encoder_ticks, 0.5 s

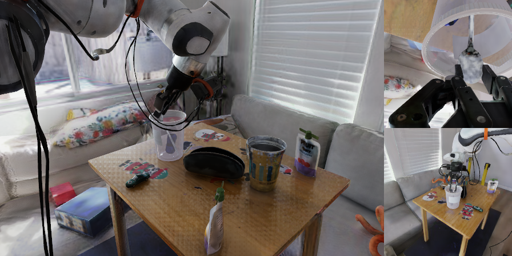R joints -13 17 19 -86 26 93 -108, 599 162 149, -18 52 -84, -94 -34 -1, 32. Camera 118 -456 411, 66 65 -38, 70 -71 -2
1897,2246,2259,1067,2348,3109,824,32

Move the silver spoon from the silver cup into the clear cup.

1888,2228,2256,1033,2375,3135,803,47
